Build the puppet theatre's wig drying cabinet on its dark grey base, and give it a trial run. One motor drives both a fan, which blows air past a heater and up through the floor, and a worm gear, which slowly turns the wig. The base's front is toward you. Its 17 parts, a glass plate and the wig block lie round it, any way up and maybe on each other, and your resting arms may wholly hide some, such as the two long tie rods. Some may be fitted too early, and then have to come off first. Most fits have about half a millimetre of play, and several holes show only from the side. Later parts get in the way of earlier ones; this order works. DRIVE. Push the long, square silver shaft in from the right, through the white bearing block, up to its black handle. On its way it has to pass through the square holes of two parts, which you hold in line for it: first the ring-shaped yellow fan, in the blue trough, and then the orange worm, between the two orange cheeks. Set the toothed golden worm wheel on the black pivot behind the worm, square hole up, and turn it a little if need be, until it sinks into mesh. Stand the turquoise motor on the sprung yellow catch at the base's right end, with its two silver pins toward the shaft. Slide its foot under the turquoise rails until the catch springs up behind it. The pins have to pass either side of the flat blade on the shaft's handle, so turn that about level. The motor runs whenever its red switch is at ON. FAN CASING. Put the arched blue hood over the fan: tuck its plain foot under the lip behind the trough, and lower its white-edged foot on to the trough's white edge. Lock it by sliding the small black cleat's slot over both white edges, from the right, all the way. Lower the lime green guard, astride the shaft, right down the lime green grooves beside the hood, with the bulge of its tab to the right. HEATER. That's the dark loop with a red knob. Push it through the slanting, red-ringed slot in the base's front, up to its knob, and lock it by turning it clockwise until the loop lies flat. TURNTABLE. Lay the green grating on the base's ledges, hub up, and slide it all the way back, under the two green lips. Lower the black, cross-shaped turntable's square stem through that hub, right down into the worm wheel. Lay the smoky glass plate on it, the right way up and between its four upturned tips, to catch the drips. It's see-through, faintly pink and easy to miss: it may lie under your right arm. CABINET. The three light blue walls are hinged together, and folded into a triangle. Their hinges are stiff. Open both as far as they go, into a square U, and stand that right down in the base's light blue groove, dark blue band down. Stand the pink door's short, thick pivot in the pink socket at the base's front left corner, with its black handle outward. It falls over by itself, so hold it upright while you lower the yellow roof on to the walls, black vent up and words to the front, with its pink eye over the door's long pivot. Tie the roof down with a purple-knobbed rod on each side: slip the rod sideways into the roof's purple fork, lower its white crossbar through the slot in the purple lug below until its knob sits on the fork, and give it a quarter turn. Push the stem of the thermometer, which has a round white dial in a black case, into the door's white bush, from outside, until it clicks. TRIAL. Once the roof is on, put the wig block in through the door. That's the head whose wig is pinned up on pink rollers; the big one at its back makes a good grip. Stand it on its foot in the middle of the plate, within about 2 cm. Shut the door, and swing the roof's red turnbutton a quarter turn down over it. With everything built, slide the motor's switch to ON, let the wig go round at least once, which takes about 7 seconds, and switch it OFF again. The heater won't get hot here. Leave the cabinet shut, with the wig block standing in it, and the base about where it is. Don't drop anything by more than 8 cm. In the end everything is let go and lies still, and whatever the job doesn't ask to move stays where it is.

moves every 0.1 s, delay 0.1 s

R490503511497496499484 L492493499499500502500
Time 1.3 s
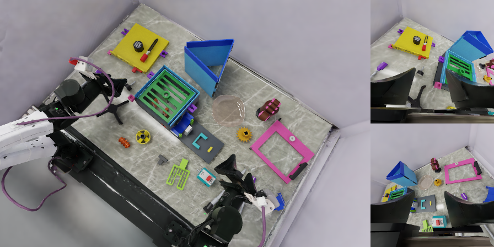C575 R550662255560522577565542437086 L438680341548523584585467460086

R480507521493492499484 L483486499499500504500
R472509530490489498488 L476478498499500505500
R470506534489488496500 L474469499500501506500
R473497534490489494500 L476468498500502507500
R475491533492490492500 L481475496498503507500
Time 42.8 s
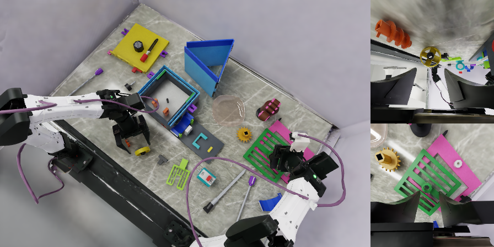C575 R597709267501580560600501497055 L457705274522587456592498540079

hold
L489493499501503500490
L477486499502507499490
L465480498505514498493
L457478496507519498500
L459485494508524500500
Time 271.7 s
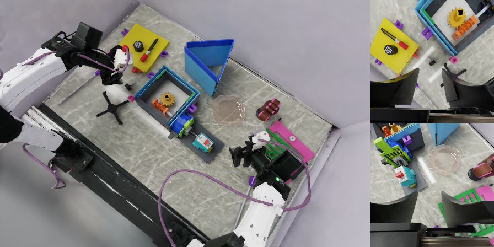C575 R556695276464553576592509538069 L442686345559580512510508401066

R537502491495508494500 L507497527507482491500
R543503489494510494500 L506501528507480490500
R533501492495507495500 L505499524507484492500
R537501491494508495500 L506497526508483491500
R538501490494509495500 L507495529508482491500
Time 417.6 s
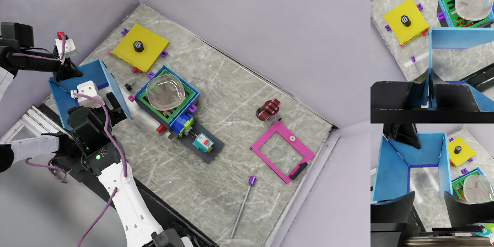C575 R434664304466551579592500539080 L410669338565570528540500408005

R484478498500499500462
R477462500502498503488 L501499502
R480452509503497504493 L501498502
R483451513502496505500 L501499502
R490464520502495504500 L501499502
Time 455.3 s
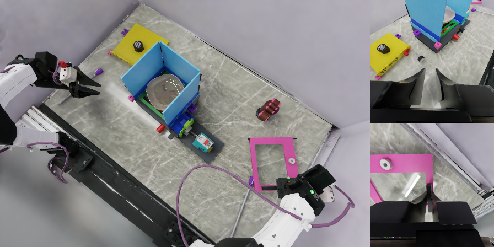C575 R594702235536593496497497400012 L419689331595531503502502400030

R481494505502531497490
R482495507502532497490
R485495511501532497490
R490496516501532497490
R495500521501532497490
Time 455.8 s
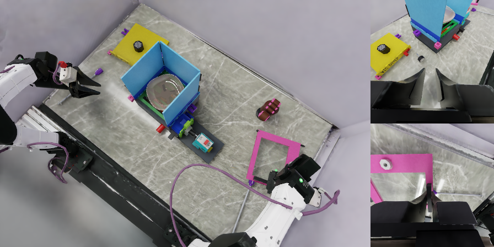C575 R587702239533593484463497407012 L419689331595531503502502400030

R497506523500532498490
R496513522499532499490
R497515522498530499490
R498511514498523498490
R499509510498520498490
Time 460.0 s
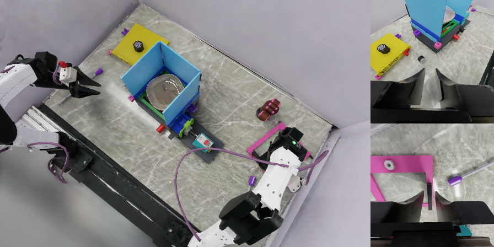C575 R587711256523592467420499441034 L419689331595531503502502400030

R499449500505480504500
R498450499507474505500
R499451501508471505500
R499453503510470506500
R500455504510469506500
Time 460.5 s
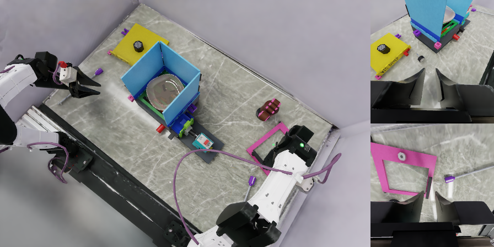C575 R586699255526593475435498424034 L419689331595531503502502400030

R500455505511468506500
R499455506511468505500
R498454505511467505500
R497453505512467505500
R497454505512467505500
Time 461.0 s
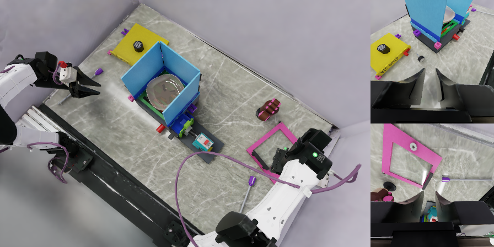C575 R587688256526596489463500407034 L419689331595531503502502400030

R496455504511467505500
R495459504511467505500
R494464504510467505500
R494475504509466505500
R494482503508466506500
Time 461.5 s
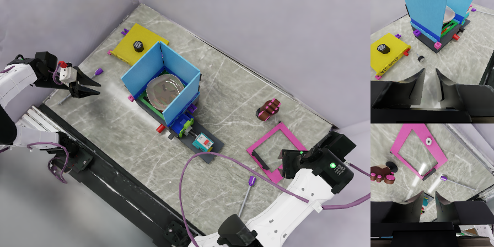C575 R587676256523597506496507400034 L419689331595531503502502400030

R496491504507466506500
R497495505507466505500
R498498506508466504500
R498497506508466503500
R499495507510466502500
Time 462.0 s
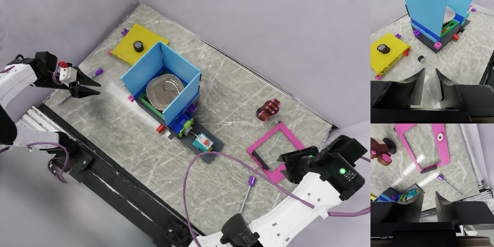C575 R586674255514598516530511405034 L419689331595531503502502400030

R500495508511466501500
R500495507511466501500
R501495508512466500500
R501495508513466500500
R501496508514467499500
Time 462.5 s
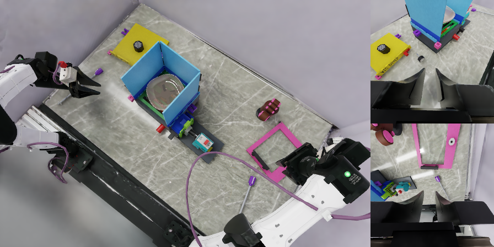C575 R585673255506597524561515422034 L419689331595531503502502400030

R501495509514467498500
R501495509515467497500
R500496509516467497500
R500496509517467497500
R500496509518468496500
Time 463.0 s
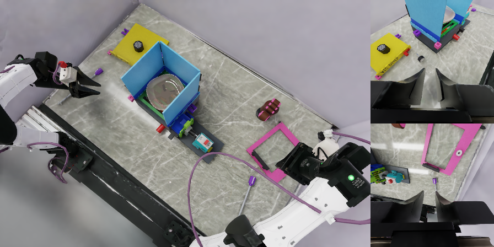C575 R585674255498595532583519448034 L419689331595531503502502400030

R501494511520468494500
R501497512521468494500
R501496513523469493500
R502499513525469492500
R502502513526469492500
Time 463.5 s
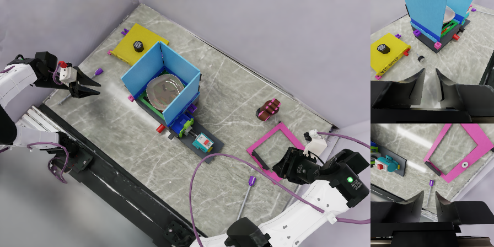C575 R584681254486591538595523480034 L419689331595531503502502400030

R503506514527469492500
R504508516528469492500
R504510516528470492500
R504510516528470492500
R504511517527471493500
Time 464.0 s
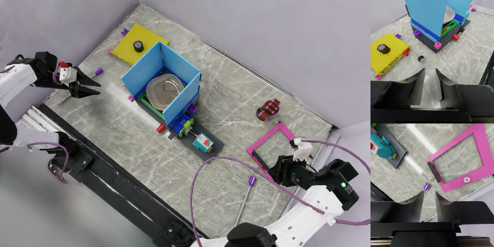C575 R584691253474585546597521515034 L419689331595531503502502400030

R504511516526473494500
R502511516523478496500
R500514514520481499500
R500512513518484500500
R501508513517486500500
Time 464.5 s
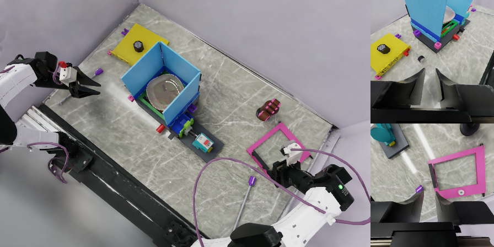C575 R584697254467579551590510543034 L419689331595531503502502400030

R500506512516488501500
R499501511514491502500
R498501511514492503500
R498501510514493503500
R498501510514493503500
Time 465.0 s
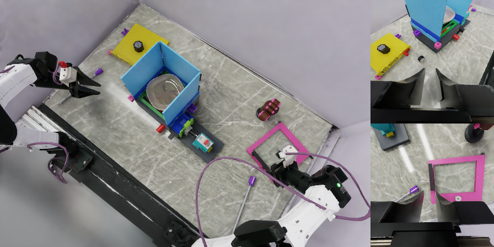C575 R585701254462577552584504555034 L419689331595531503502502400030

R498499509513494504500
R497497509511496504500
R496495509510498505500
R498492510510499505500
R498491510510500505500
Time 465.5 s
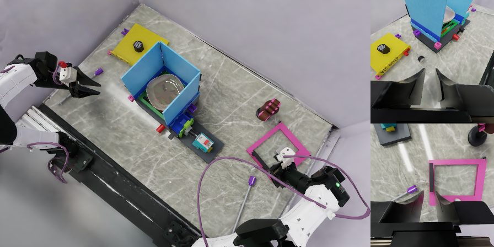C575 R585704254460576551580502560034 L419689331595531503502502400030

R498491510510500505500
R499491509509501504500
R499491509508501503500
R499493508506501502500
R498495506504501502500
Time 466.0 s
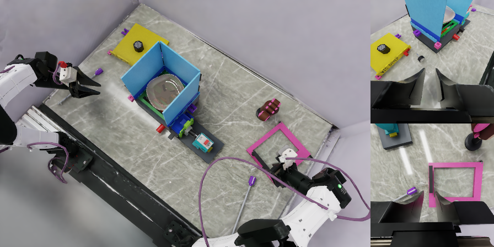C575 R585702255458571556580501560034 L419689331595531503502502400030

R499497504
hold
hold
hold
R500502499
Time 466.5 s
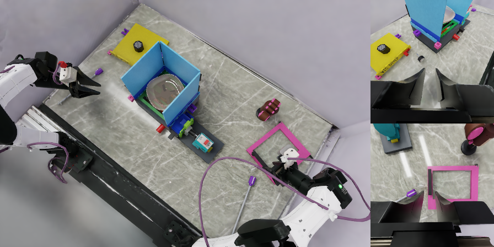C575 R585701257457569559580500559034 L419689331595531503502502400030

R500502499
R500502499
R500501499
R500502499
R500502499
R500502499
R500502498
R500501498
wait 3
R499509501
R497516503
R496523505499501499500
R497526506
R499519507
R500513510501500497500
R499511511501499497500
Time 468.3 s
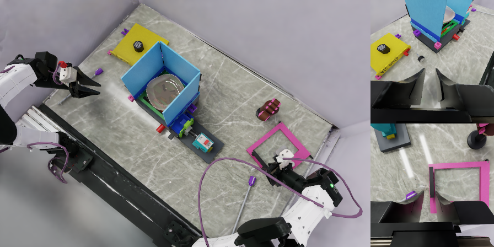C575 R583708257457569558582503557034 L419689331595531503502502400030

R497512510
R496510508
R496510507
R496511507
R495512507
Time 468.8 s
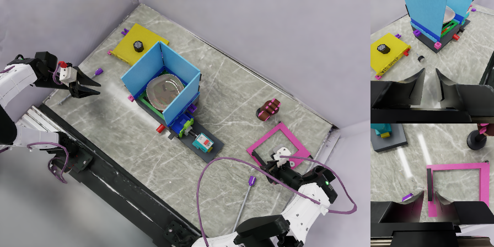C575 R583711259458569559582501557034 L419689331595531503502502400030

R494513508
R495510507
R496507506
R497505504
R497504503
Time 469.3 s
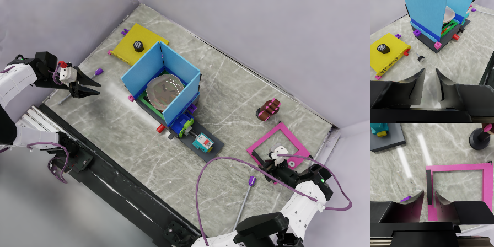C575 R582713260458569559582501557034 L419689331595531503502502400030

R497504503
R497503503
R497503503
R497502502
hold
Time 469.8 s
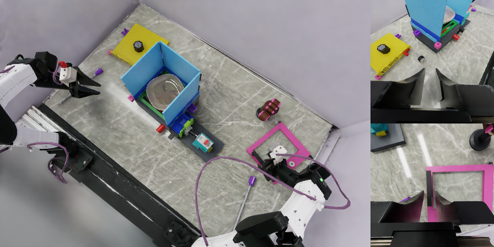C575 R582714261458569558581500558034 L419689331595531503502502400030

hold
hold
R501500499500501500466
R501500499500501500466
R501500499500500500479
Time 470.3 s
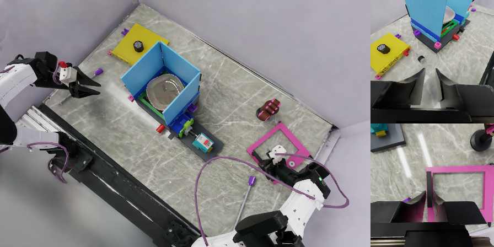C575 R581714261458570558581500558017 L419689331595531503502502400030

R500500499500500500489
R500499499500500500489
R500499499500500500488
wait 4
R500487499
R500475499
R500460499
R500445499
R492430498503498492490
